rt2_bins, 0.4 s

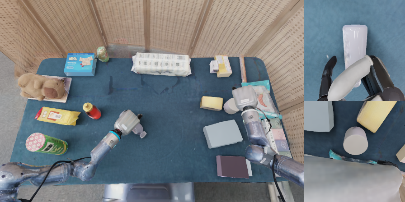R 524 -422 138, 9 -24 -97, 93 36 0, 89, tips -33 81 128, -50 156 132, -43 84 83, -61 79 76, -73 80 61. L 421 102 48, 9 -10 -99, 71 -69 13, 85, tips 20 80 133, 31 154 141, 29 76 82, 46 81 73, 59 83 56. Camera 226 -9 858, 36 1 -93, 3 -100 0

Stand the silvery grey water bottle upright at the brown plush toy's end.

0 128 128 128 128 128 128 5 128 128 128 128 128 128 128 128 128 128 128 128 128 128 128 129 127 115 129 127 127 149 126 135 122 130 118 129 128 128 128 128 128 128 128 128 128
